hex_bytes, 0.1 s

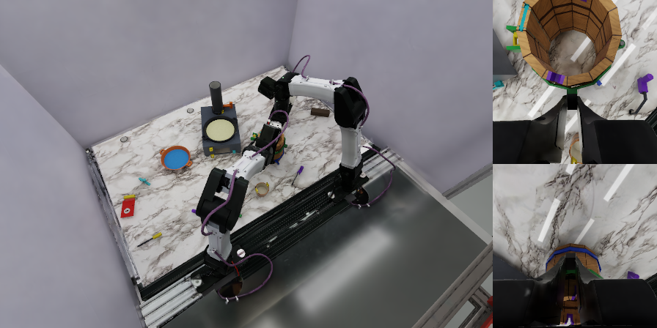R 143 851 740, 11 97 24, 91 -1 -41, 14. L 83 849 577, 20 71 68, 96 0 -28, 15. Camera 940, 0 85 53, 100 0 0

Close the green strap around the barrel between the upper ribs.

7FD7FD8008018027F8FFF80B7FA7FF803813807FFF
